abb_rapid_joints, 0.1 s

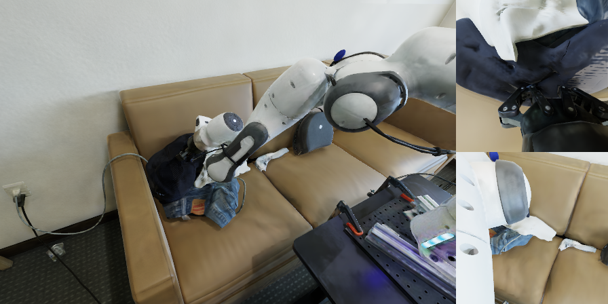R joints 34 80 -2 -71 2 194 -1, 702 442 221, 56 35 -75, -52 85 0, 49. Camera 43 607 835, 64 -38 -67, -46 -89 6
MoveAbsJ [33.6,79.5,-1.5,-71.3,1.7,193.7,-0.9], vmax, fine, tool0;
g_MoveTo 49.2;

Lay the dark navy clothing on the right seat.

MoveAbsJ [34.8,71.4,-2.1,-81.3,1.9,194.0,-0.7], vmax, fine, tool0;
g_MoveTo 8.5;
